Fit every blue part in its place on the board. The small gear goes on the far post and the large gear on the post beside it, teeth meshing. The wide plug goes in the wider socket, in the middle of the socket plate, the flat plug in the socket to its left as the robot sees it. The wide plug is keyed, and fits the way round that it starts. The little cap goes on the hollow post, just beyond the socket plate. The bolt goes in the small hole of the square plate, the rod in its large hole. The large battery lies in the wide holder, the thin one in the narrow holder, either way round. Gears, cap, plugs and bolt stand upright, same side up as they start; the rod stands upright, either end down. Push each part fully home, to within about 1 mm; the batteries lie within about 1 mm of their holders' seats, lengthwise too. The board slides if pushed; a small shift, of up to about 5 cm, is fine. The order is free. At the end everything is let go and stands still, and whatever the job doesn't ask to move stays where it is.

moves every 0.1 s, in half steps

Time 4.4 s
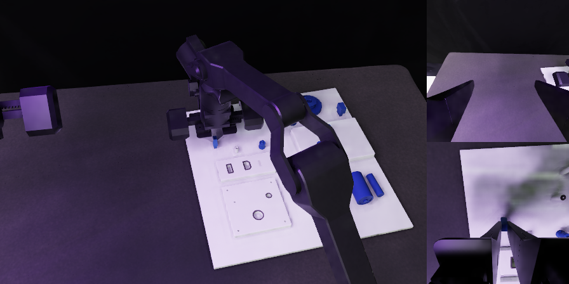C551 R499676396497598518599500516007 L422614360491562578599500512087

R503472490
R506470487
R505484491
R503494496
hold
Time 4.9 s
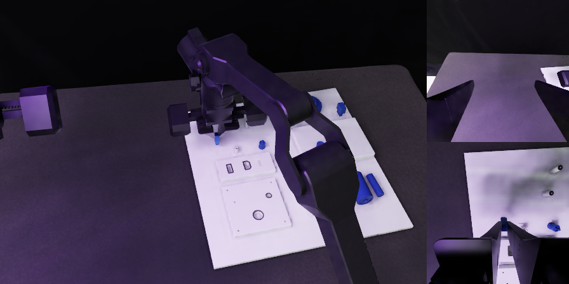C551 R500672394497598518599500516007 L422614360491562578599500512087

hold
hold
hold
R503502496
R506502487
R510504473500496500494
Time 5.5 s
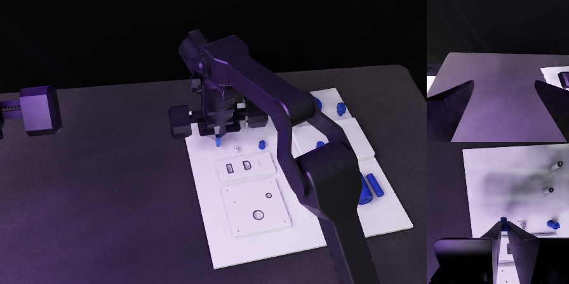C551 R501672393497598518599500516007 L422614360491562578599500512087

R515504464
R518504454500494500494
R521508450500494500494
R521510452500494500494
R518508460
